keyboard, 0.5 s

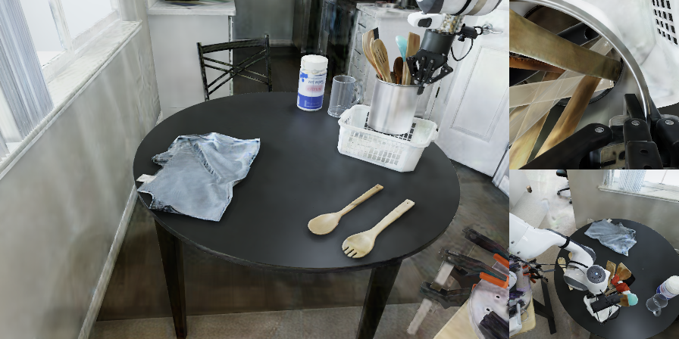R 487 357 961, -5 100 3, 64 5 -77, 5. Camera 607, 1 56 83, 100 -2 0

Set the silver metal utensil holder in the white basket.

> f51 x5
